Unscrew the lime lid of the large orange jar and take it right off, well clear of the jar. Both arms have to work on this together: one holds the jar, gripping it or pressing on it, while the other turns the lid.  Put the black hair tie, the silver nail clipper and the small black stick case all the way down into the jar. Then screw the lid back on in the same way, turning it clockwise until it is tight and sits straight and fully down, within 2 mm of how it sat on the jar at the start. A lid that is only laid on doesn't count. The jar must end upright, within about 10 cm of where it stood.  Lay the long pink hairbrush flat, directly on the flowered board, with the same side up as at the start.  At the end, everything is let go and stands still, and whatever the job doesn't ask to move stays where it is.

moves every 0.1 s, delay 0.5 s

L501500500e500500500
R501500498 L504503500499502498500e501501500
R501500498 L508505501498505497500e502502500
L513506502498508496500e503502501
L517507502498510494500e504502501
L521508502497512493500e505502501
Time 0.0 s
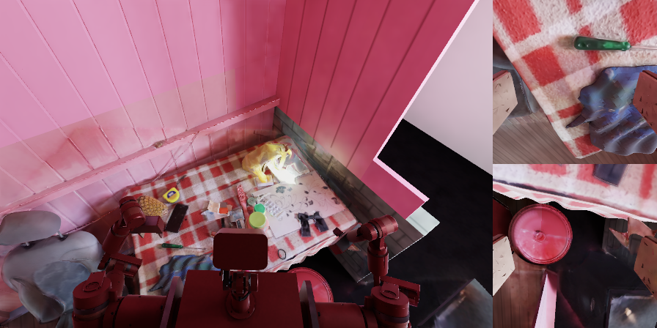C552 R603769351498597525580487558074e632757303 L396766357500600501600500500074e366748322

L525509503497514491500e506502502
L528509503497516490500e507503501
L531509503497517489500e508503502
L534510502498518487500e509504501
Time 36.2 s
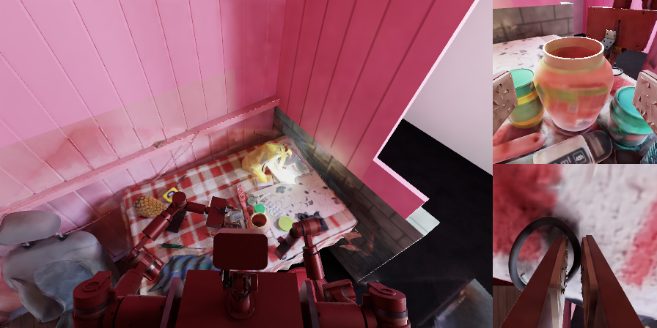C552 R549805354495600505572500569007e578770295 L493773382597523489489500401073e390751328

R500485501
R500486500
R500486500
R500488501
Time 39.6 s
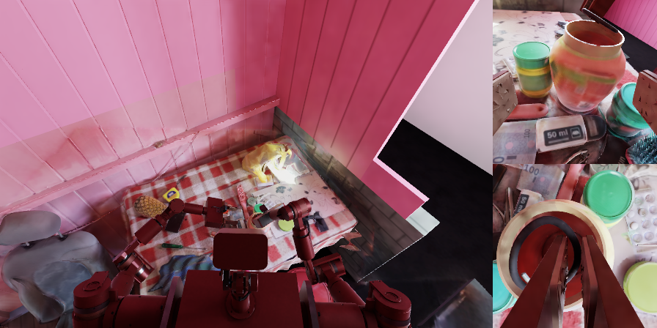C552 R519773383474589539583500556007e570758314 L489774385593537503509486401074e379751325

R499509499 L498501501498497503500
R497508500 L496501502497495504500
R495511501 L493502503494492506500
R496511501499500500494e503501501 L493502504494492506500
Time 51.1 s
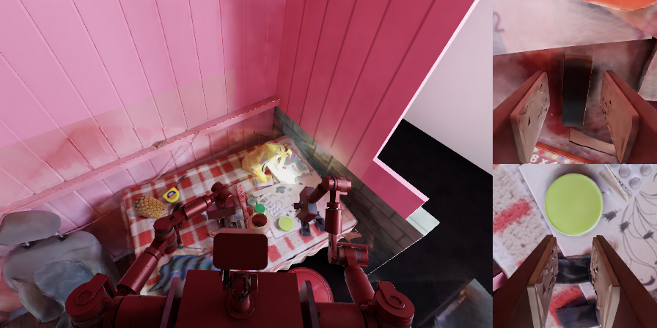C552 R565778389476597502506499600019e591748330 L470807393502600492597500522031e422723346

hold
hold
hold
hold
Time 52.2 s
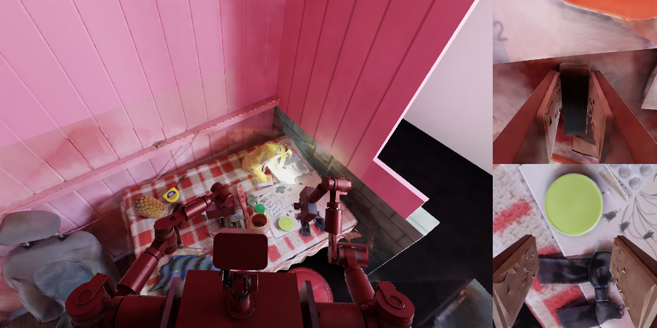C552 R565778389476597502506499600059e591748330 L469808394502600493597500523016e422723346

hold
hold
hold
L500495500
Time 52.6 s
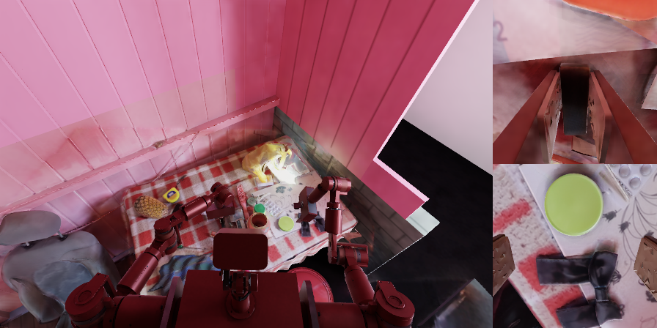C552 R565778389476597502506499600074e591748330 L469808394502600493597500523016e422723346

L500491500
L500490501
L500491501
L500492500
L500492500
Re493499500 L500493500
Re492499500 L500494500
L499495500
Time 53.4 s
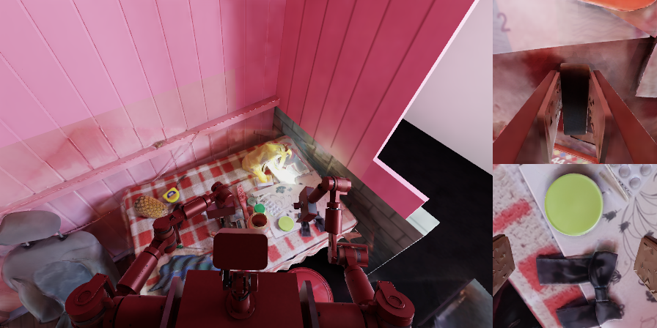C552 R565778389476597502506499600074e591748330 L469805393501600492598501522016e421722346

L500495501
L500495501e497492504
L500496500e496492504
L499496501
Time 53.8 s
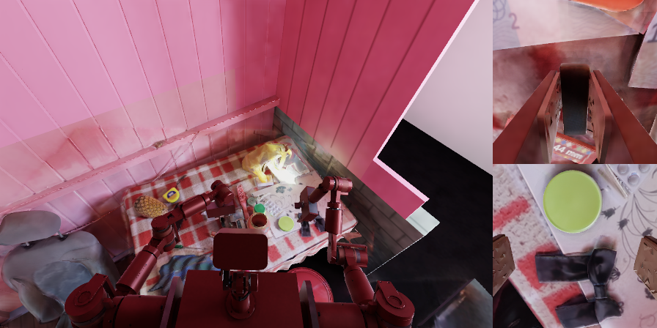C552 R566778389476597502506499600074e590748330 L469802393501600492598501522016e420720347

L500497500
L500497500
Re493499500 L500497500
Re493499500 L500497500
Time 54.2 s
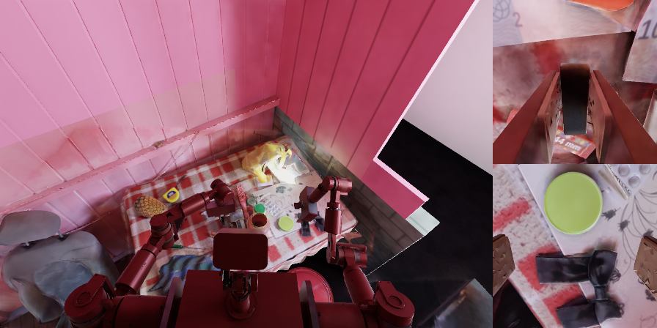C552 R566778389476597502507499600074e590748329 L470800393502600492598500522016e419719348

L500497500
L500498500
L500498500
L500497500
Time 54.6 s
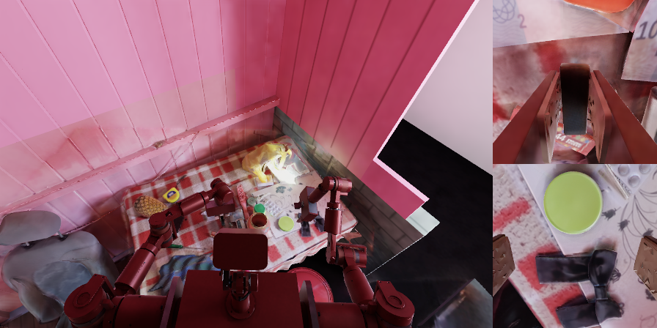C552 R566778389476597502506499600074e589748329 L469799393501600492598500522016e418718349

L499497500
L500498501
L500498501
Re494498500 L500498500
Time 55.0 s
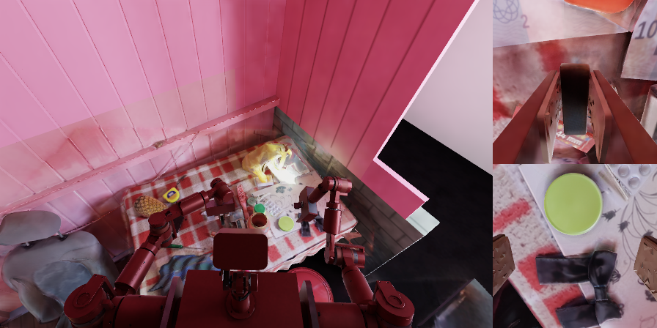C552 R566778389476597502506499600074e588748329 L469798393501600492598501522016e418717349

Re494498500 Le498494502
Le498495502
hold
hold
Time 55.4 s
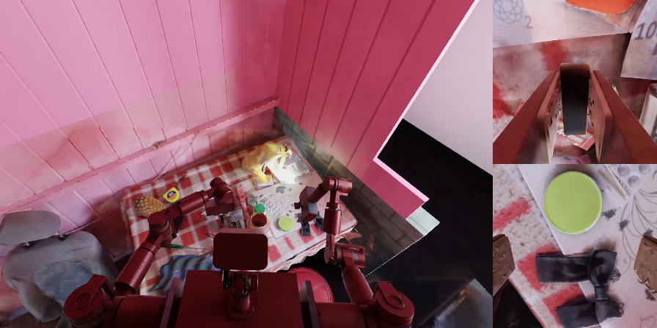C552 R566778389476597502506499600074e588748329 L469797393501600492597501523016e418716349

hold
L502497501501503500490e499498501
L510490504505509499490e497495502
L520481506509516497490e494491504
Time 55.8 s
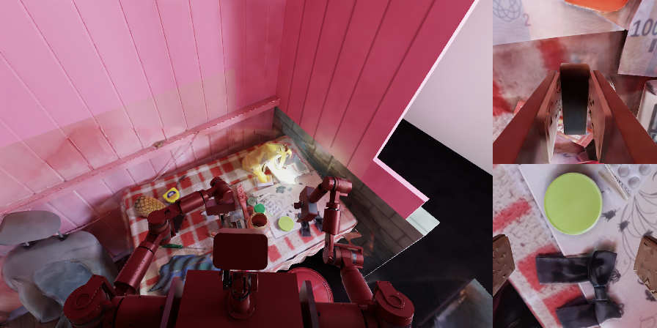C552 R566778389475597502506499600074e587748329 L470797393502600492598500522016e418715350

L528473506513523496490e492487505
L534467503515528496490e491484506
L538462498517531496490e491482506
L539460491518532495490e490481505
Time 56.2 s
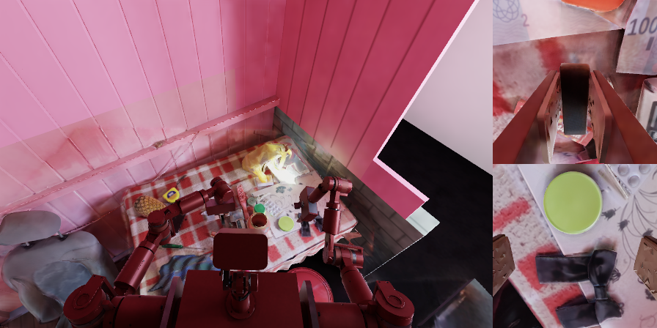C552 R566778389476597502506499600074e586748329 L472795393502600495599499517016e417714350

L538460484517532495490e489481505
L534463479515530496490e492482504
L528469477513526497490e493484503
L519477480510520498490e494488502
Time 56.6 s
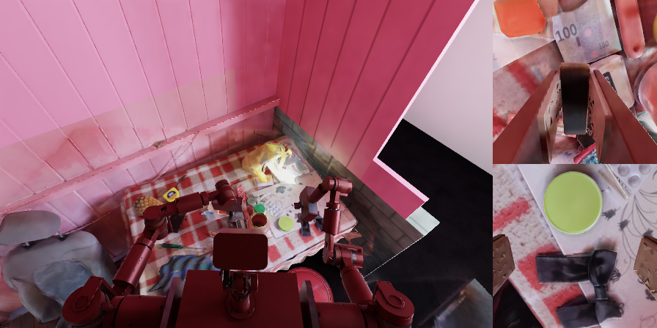C552 R566778389476597502506499600074e586748329 L486781394511598514597493475016e414708352

L511487487506512499490e496493501
L504495496503504500490e499497500
hold
hold
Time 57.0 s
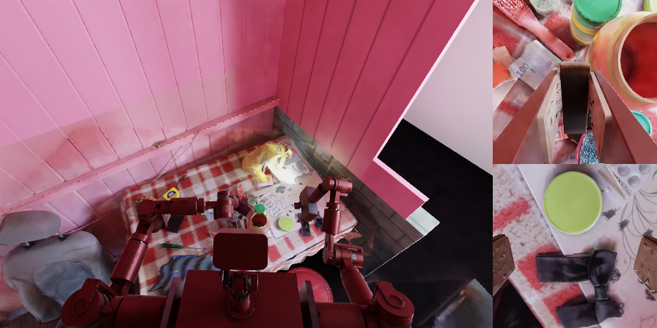C552 R566778389476597502506499600074e586748329 L501766385527592527576497435016e411701354

hold
hold
R500501500 L505502500
R500503501 L511503500
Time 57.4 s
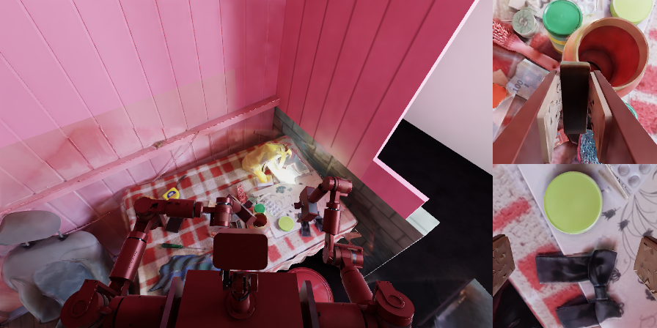C552 R566778389476597502506499600074e586748329 L503762382531590530569501427016e410699354

R500504500 L514503500
R500504500 L514503500
R500503500 L514503500
R500503500 L512503500
R500503500 L511504500
R500504500 L512506500
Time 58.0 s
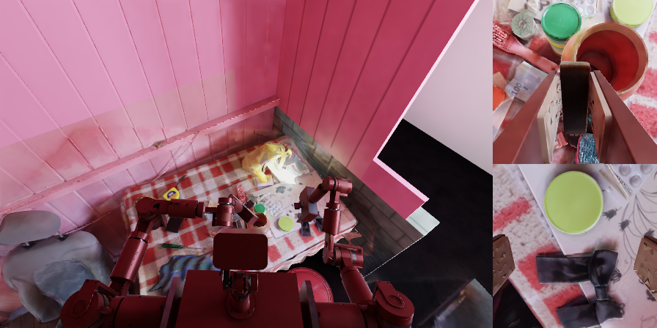C552 R566779389476597502506500600074e586748329 L506763382530590530569501428016e413699354

R500504500 L513507500
R500504500 L513507500
R500504500e494500498 L513507500
R500503500e493500499 L507504500
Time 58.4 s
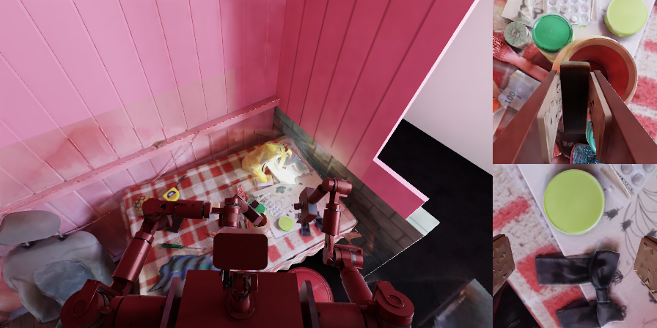C552 R566780389476597502506500600074e586749328 L512764383530590531569501428016e418699353

R499503500 L502507500
R500504500 L500513500
R500504500 L500515499e500502500
R500504500 L500514500e500502500
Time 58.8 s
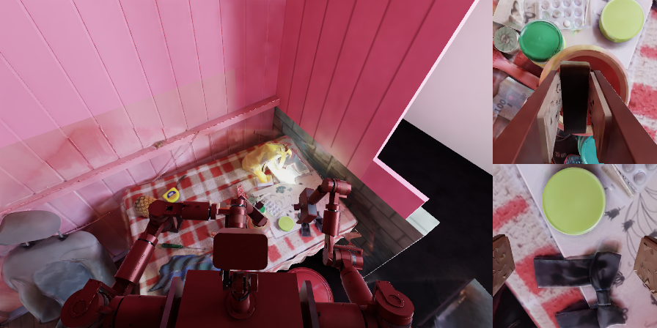C552 R566782389476597502506500600074e586749328 L517767383530590531569501428016e423701352

R500504500 L500512500
R500504500 L501512501
R500505500 L501514501
R500505500 L500514500
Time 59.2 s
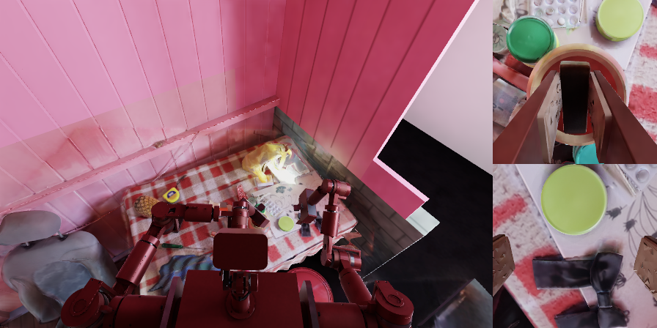C552 R566783389476597502506500600074e585750327 L518772382530590530569501427016e425702351

R500505500 L500514500
R500505500 L501514500
R500505500 L501514500
R500505500 L500514501
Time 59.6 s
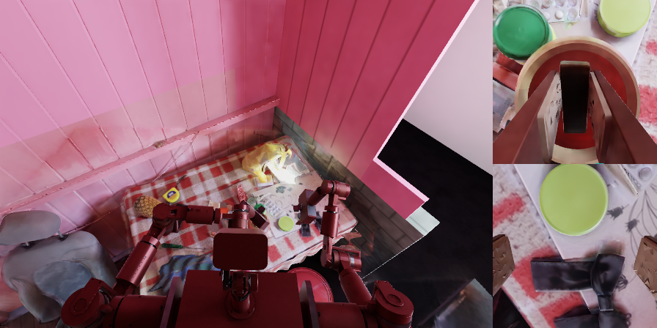C552 R566785389476597502506500600074e585750326 L518777383530590530569501428016e425704350

R500505500 L500514501
R500508500e494501497 L500508500
R500510500e494502497 L501502499
R499510499 L501500500500500500514
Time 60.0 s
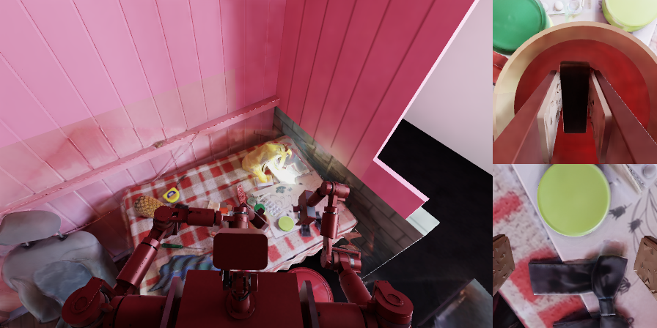C552 R566787389476597502506500600074e584751326 L518783383530590530569501428016e426708350

R500510500 L500500500500500500511
R500510500
R500510500
R500507500 L498495499
